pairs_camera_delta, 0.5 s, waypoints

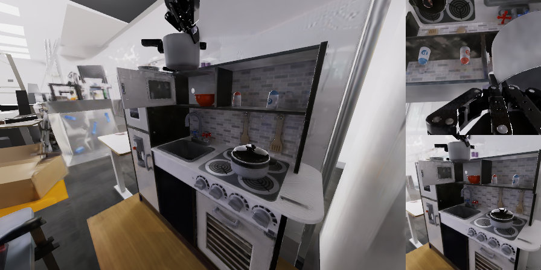R -27 -297 396, 44 60 67, -72 -21 66, 6. Camera 324, -1 -96 -29

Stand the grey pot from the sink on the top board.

position x=+99 y=-79 z=+63 rotation rx=-1.2 ry=+0.9 rz=+0.7 grip=-6
